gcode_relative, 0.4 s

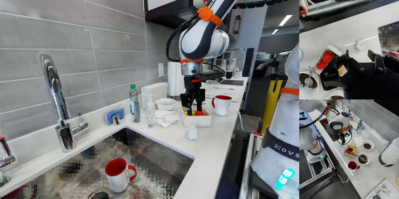R 295 -53 115, -16 4 -99, 25 97 -1, 62. Camera 106 452 354, 64 -70 -32, -74 -67 -5

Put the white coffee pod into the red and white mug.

G91 G1 X-2.6 Y10.2 Z-9.3 A0.3 B0.1 C-0.3 S62.4
